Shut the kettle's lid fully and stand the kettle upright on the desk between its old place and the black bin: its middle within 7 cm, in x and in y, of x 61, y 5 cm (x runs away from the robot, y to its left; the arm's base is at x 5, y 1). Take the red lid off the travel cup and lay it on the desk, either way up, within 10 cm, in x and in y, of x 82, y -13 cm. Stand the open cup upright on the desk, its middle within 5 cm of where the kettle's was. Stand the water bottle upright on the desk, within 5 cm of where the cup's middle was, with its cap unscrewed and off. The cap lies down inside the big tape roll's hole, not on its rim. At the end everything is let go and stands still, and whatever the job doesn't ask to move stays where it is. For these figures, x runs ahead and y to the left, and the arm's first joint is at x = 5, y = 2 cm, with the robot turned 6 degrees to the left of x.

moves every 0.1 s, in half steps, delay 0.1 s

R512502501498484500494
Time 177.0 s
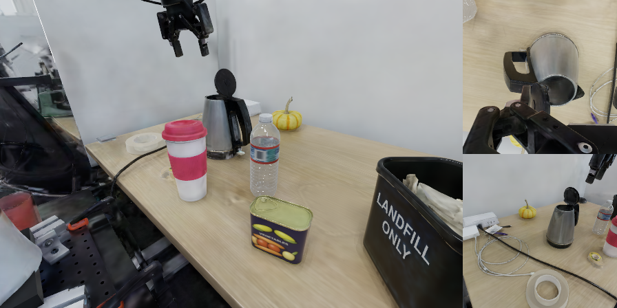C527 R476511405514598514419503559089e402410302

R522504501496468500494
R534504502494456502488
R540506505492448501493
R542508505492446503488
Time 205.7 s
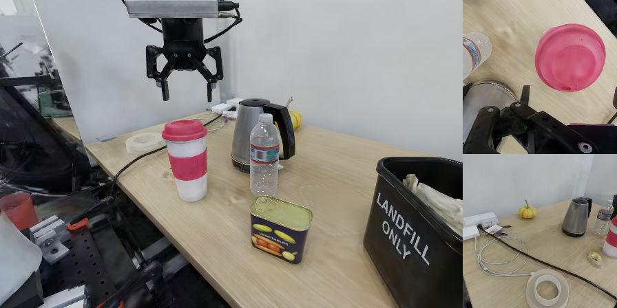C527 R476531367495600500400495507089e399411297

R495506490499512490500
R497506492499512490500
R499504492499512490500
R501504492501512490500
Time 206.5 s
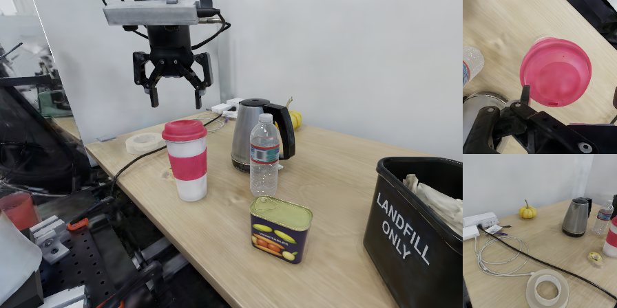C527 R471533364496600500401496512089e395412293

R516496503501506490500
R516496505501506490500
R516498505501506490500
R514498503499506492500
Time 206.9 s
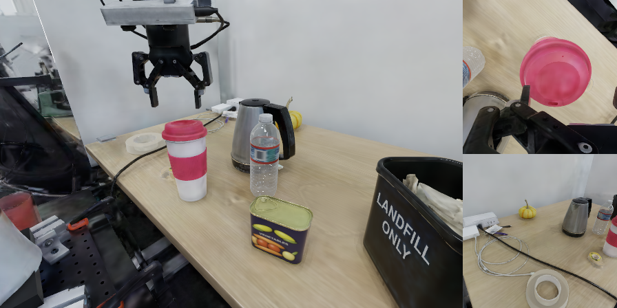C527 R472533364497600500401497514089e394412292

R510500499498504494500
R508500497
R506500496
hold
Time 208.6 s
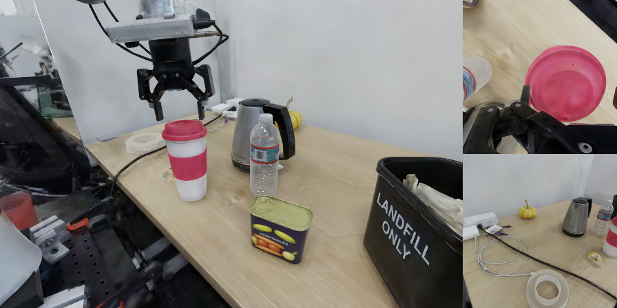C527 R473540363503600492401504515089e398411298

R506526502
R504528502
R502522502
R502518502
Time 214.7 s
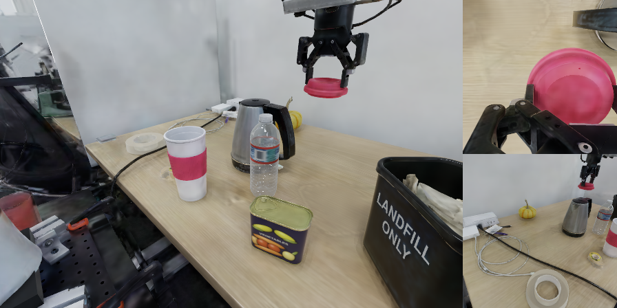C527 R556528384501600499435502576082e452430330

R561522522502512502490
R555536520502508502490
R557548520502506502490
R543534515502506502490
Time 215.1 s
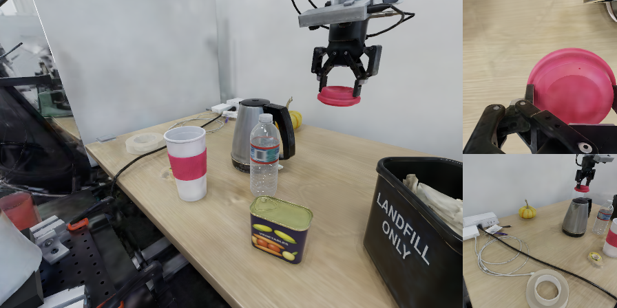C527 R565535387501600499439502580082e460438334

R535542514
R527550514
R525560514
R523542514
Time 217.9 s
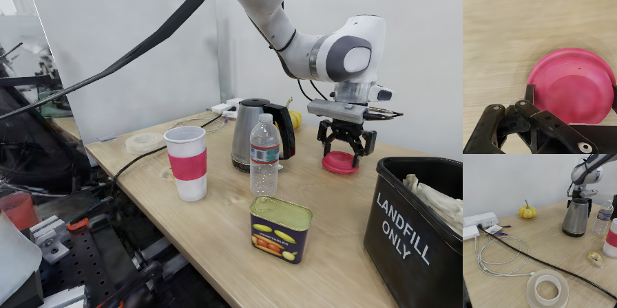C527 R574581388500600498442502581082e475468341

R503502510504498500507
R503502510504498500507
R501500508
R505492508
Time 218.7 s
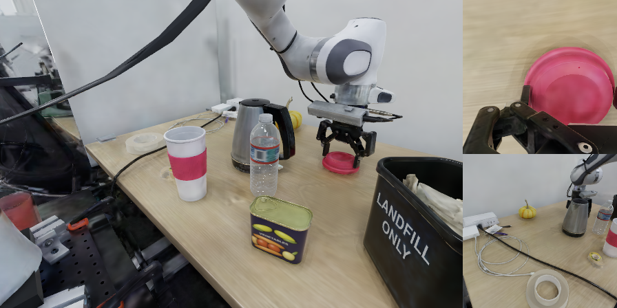C527 R574582390500600499441500581089e475469341

R498494498
R498496498
R498496498
R498496498
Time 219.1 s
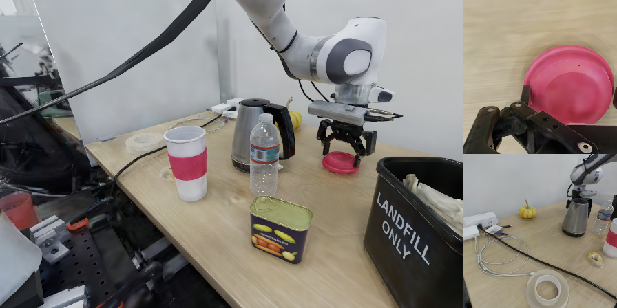C527 R575582390500600500441500581089e475469341

R498496498
R498496498
R498496498
R498496498
R498498498
R496498498
R496500498
R496500498
R496500498
R496500498
R496500498
R496500498
R496500498
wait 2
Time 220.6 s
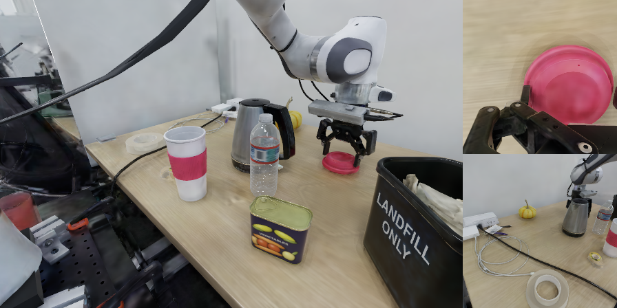C527 R574581390500600500441500581089e475469341

hold
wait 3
R500476500
R500450500
R498418498
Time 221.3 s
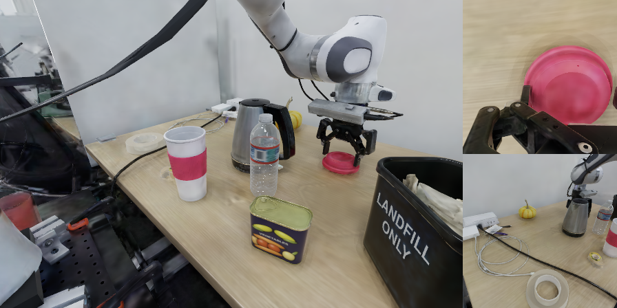C527 R574580390500600500441500581089e475467341

R492396495
R484372493
R478356493
R473346490
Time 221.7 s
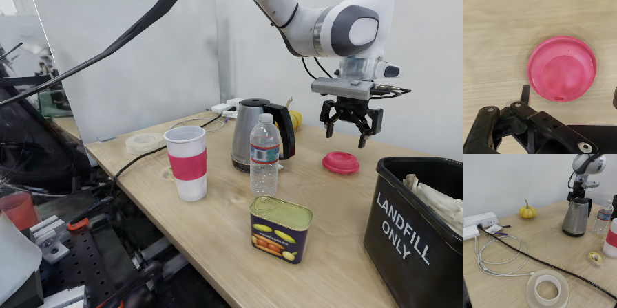C527 R575565390501600501441500581089e472460339

R471340488
R453348485
R439356482
R421394479496498500490
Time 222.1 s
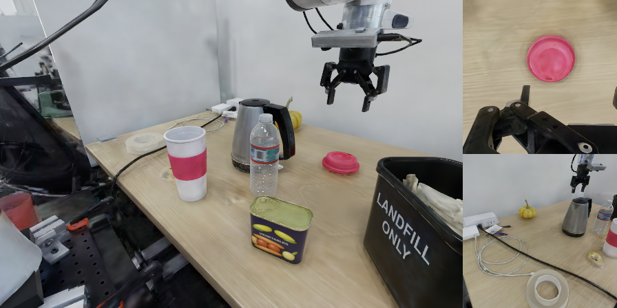C527 R571541390500600501440499580089e466447336

R409426476494496498490
R402452473494494498492
R423474477492494497500
R427488477494494494492
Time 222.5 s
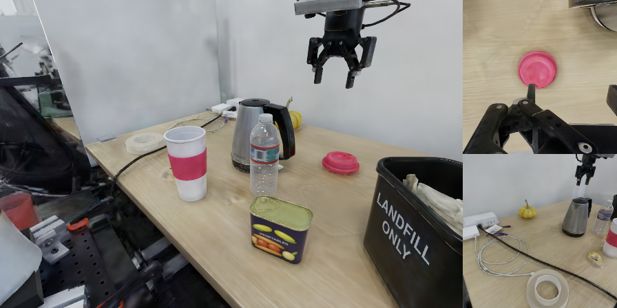C527 R558528388498600501439498579079e456434332

R427496479495494492492
R419500478495492490493
R435498482497494490500
R431496483497494490492
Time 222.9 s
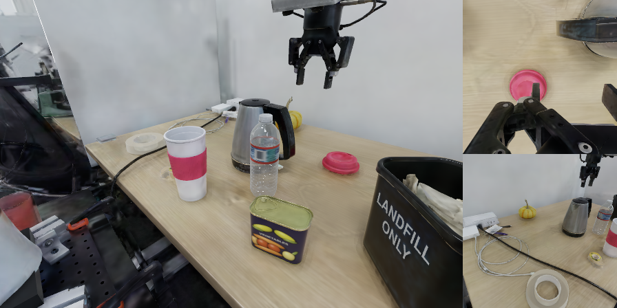C527 R546528386498600499436499577070e447426329

R429494483497494490492
R421494485497494490493
R439494490497496490500
R436492492497496490492
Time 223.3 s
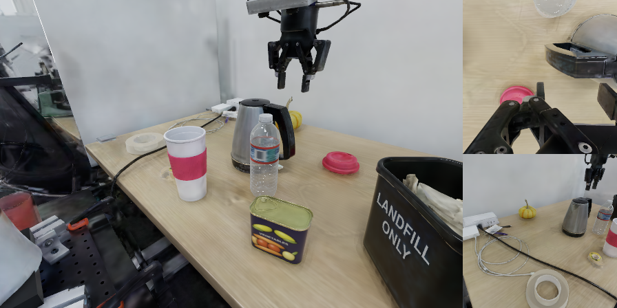C527 R533528383498600498433500574062e439420325

R432492491499494488492
R426492493499494488493
R442490496499496488500
R440488496499496488492
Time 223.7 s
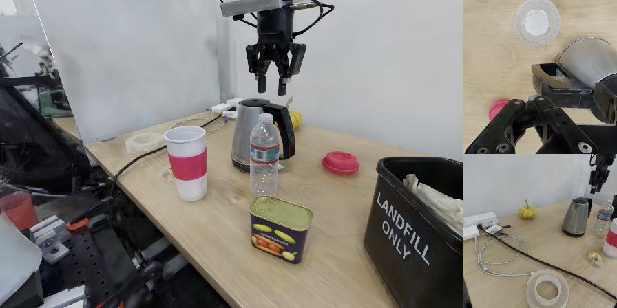C527 R521529381499600497430501572054e431416321

R436488496499496488492
R428488495497494488493
R446488498499496488500
R444488498499496488492
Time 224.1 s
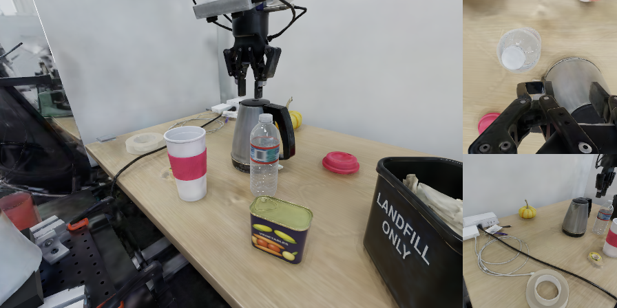C527 R508530379499600496428502569046e423413316

R442488496499496486492
R434492494499494486493
R450490499499494486500
R448490498501496488500
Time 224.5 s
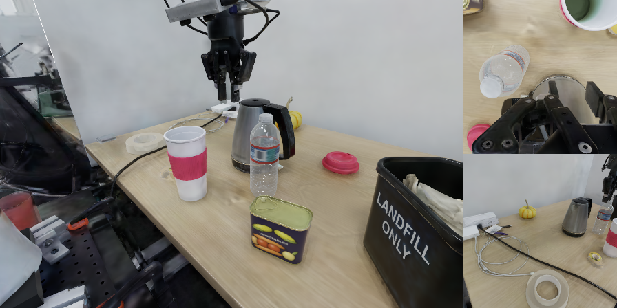C527 R496531376500600495426503567037e415411311

R446492496501498488500
R438494496501500488500
R452492501503500488500
R450494501503502488500
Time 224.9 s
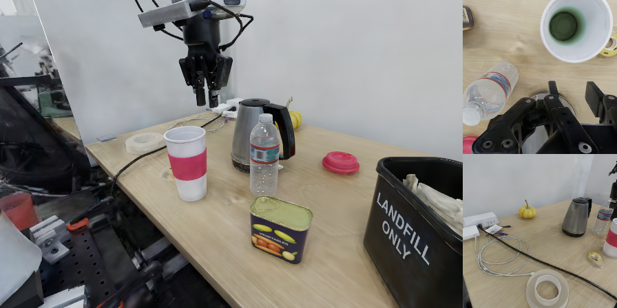C527 R485533373500600494424504565037e408410305

R452494501503502488500
R452496503505502488500
R457494507505502488500
R473490512505502488500
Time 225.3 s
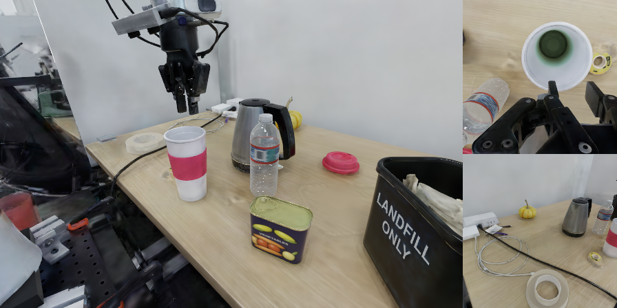C527 R474535370501600493424505565037e402411300

R481486515505502490500
R489486519507502490500
R493486522507504492500
R496484524507504492500
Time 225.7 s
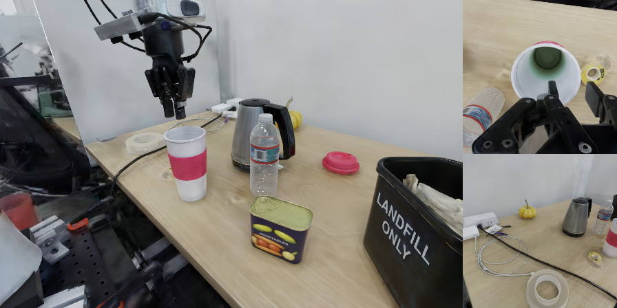C527 R468537368502600493424506565037e397411296

R498484526507504492500
R498482528507502490500
R498484528507502490500
R500482528505502492500
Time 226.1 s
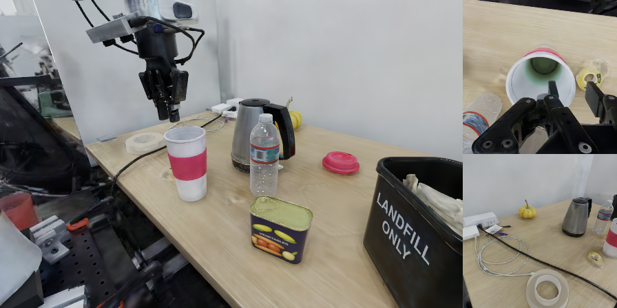C527 R465538367502600493424506565037e395412295

R506480530505502492500
R512480531505504492500
R514478533507504492500
R516478533507502492500
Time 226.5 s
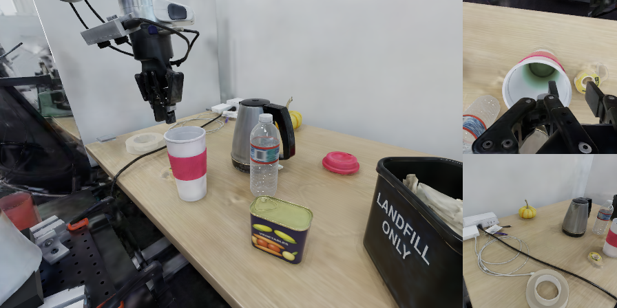C527 R464538366502600493424507565037e394412294

R516478533507502492500
R518478533505502492500
R514480529504502494500
R512484523
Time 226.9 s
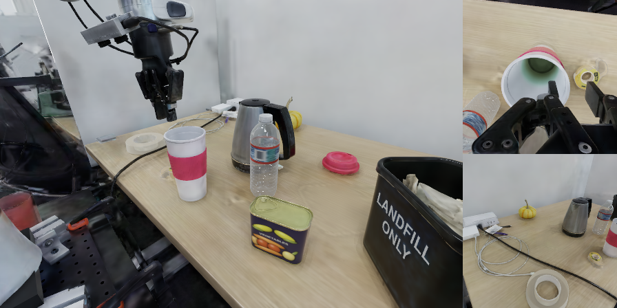C527 R464537368504600495425507565037e394412293

R509492513
R506498504
R504502500
R502504498
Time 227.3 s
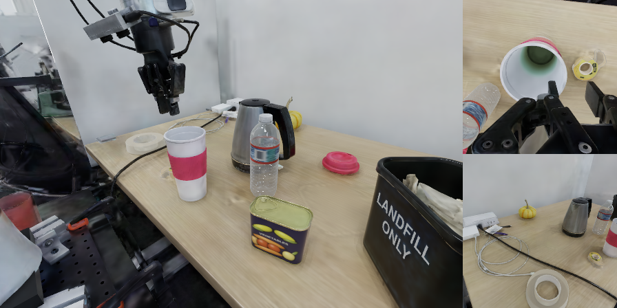C527 R465535370506600496425507566037e394412293

R502504498
R502504498
R502504498
hold
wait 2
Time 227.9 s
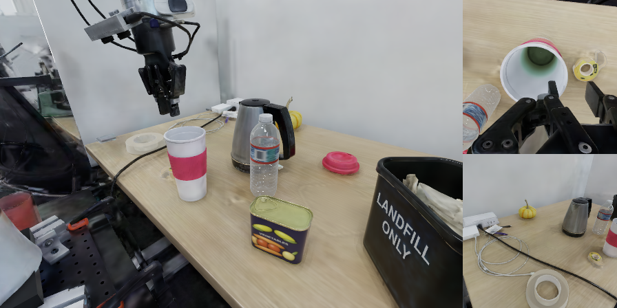C527 R466536370506600496425507566037e394412294

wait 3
R500516500
R502532500
R502546500
R502554498
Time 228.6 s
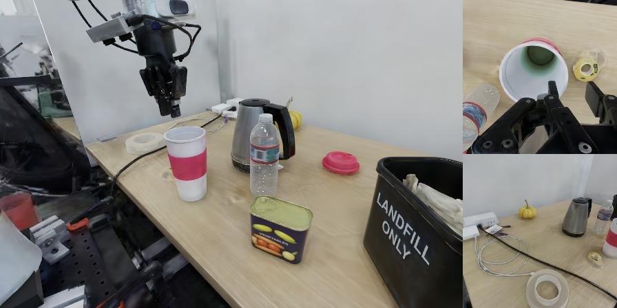C527 R466537371505600496425507566037e395412295

R500544496
R500538496
R500532496
R500530494
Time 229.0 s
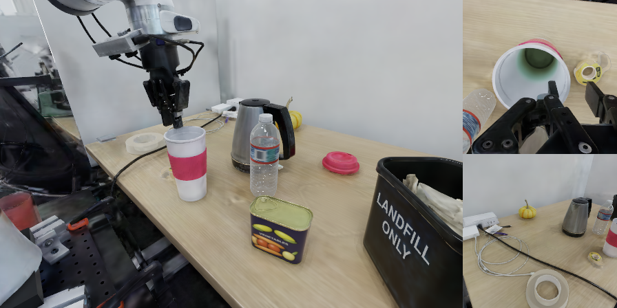C527 R466543371504600495425506566037e399411300

R500522494
R501522492
R501520492
R501522492
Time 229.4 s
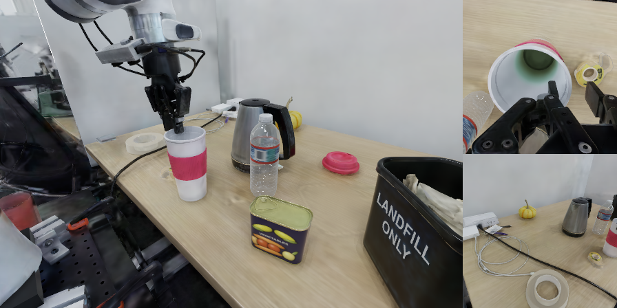C527 R466546371504600496425506566037e401411302

R501524492
R501520492
R501514492
R501508492498500496462
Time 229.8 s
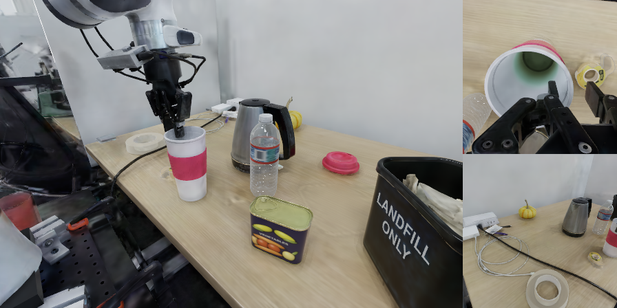C527 R466549371504600496425506566037e403410303

R501506492498500496462
R501504492498500496464
R500504494498500496475
R500502494500500498484
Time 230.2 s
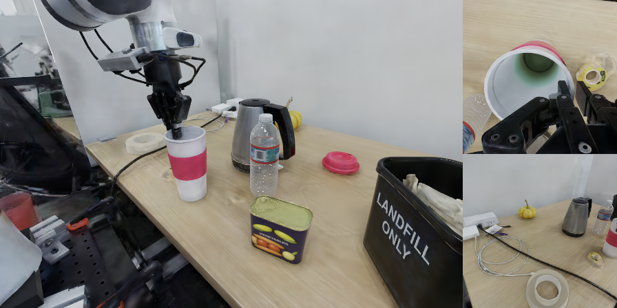C527 R466549371505600495425507566011e403410304

R500500496500500498493
R498500496500500500495
R498500496500500500495
R498500496500498500495
R498500496
R498500496
hold
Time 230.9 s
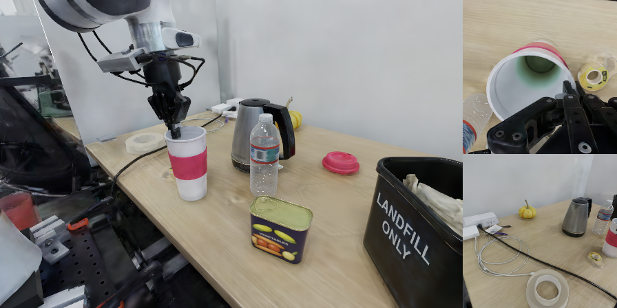C527 R467549370506600495425507566005e403410304

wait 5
R500474506
R501448512
R503434540
R505426571
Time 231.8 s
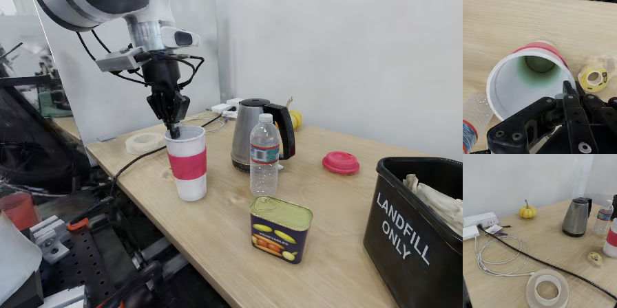C527 R467548370506600495425508566005e402410303

R504426592
R499446608
R494466616
R494482622500506506495
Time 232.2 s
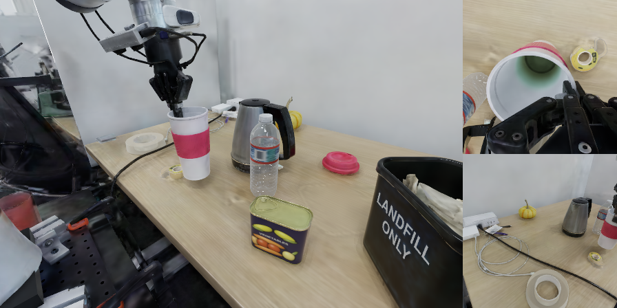C527 R468539379508600496424509564005e401411303

R495494602498506506495
R501498602498506506495
R509500607498504506495
R514498615498504506495
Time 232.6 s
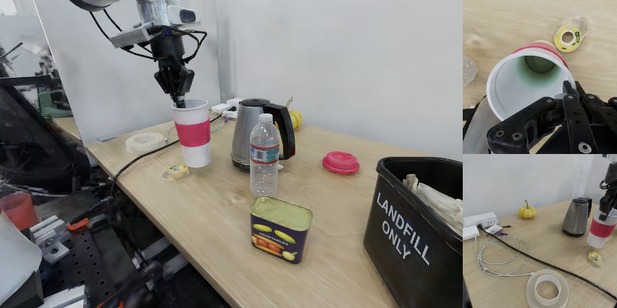C527 R467539392508600497424508565005e407411309

R511496597496504504495
R521498598496504504495
R529502600496504504495
R539502607496504504495
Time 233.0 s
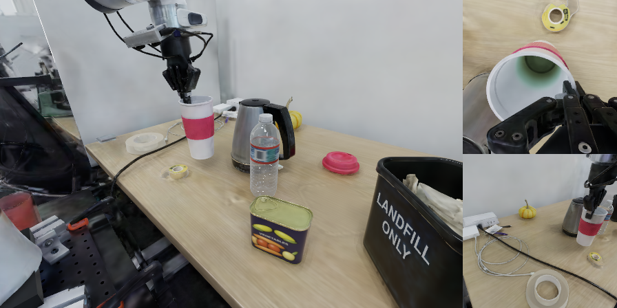C527 R470539403507600497424508565005e413412317

R532502590496504504495
R538506591496504504495
R544508589496504504495
R550508592496504504495
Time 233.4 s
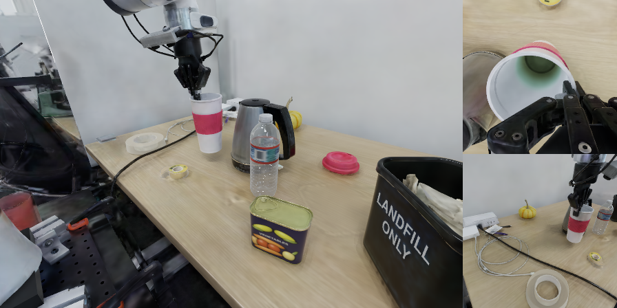C527 R475540414507600497424507564005e421415325

R539506575498504504495
R536514565498504504495
R530518554496506502495
R525516542496506502495
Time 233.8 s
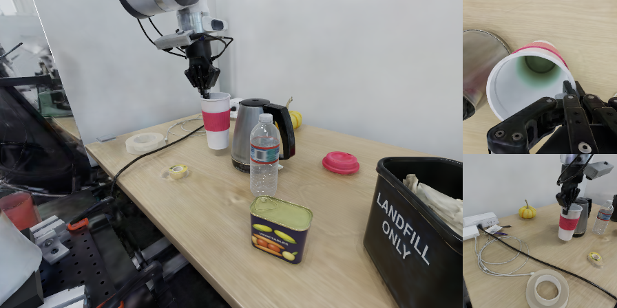C527 R480542423506600497424507564005e427418332

R518520533496504502495
R512522525
R509522521
R507516518
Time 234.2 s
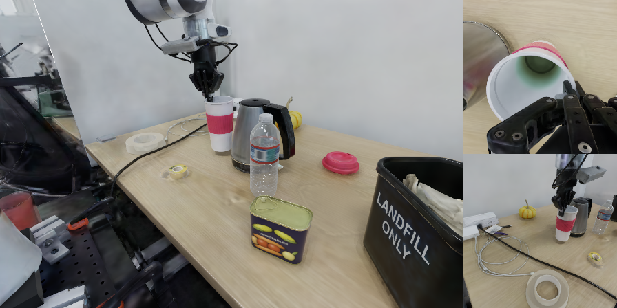C527 R482545425506600496424507564005e430421335

R507514518
R507512520
R507514520
R507516520
